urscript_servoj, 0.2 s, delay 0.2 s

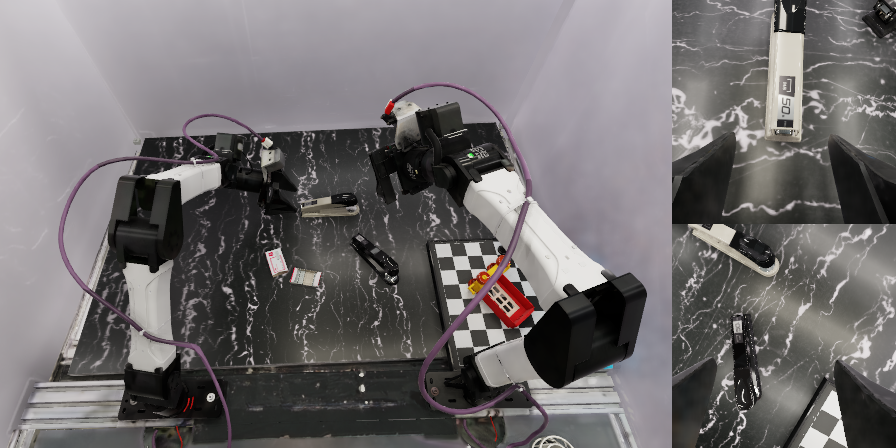R joints 19 83 78 -38 -8 -6, 361 -160 238, 64 36 -67, 48 -88 -1, 81. L joints -11 132 94 -22 65 54, 461 74 64, 3 -93 -36, -100 -6 6, 66. Camera -129 -37 835, 55 0 -84, -3 -100 -2
servoj([0.3347, 1.4408, 1.3557, -0.6673, -0.1457, -0.0990]) # right
rq_move(33) # right
servoj([-0.1852, 2.3073, 1.6478, -0.3922, 1.1395, 0.9368]) # left
rq_move(74) # left

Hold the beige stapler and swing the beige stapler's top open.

servoj([0.2176, 1.5802, 1.2572, -0.4033, -0.6034, -0.4346]) # right
rq_move(54) # right
servoj([-0.1920, 2.2763, 1.6484, -0.3729, 1.1870, 0.9339]) # left
